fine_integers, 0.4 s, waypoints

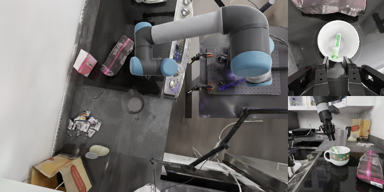R 535 188 151, 29 -16 -94, -35 -94 5, 31. Camera 523 440 1186, 2 -9 -100, -99 -17 0
53484,18848,15139,29481,-5161,4775,3076

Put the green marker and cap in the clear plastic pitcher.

55589,17692,16229,28651,-9126,4606,3085
